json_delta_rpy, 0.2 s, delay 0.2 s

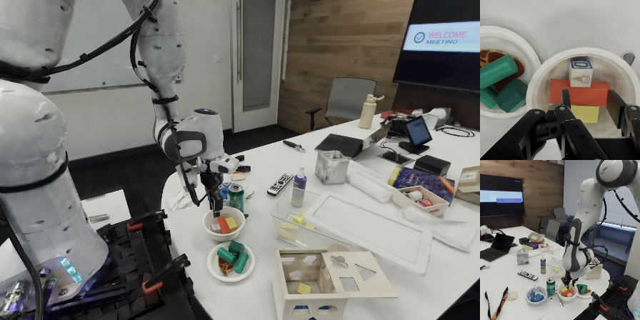R 389 92 115, -1 -4 -100, 16 99 -4, 42. Camera 133 -493 636, 46 76 -46, 85 -52 0

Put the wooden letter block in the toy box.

{}
